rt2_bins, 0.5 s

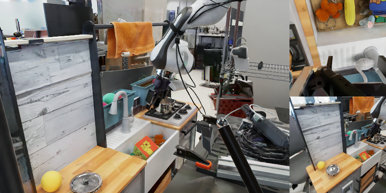R 652 -209 227, 32 13 -94, 2 99 14, 78. Camera 119 684 638, 51 -80 -32, -84 -54 0

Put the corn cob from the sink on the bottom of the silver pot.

0 117 135 112 123 143 143 29
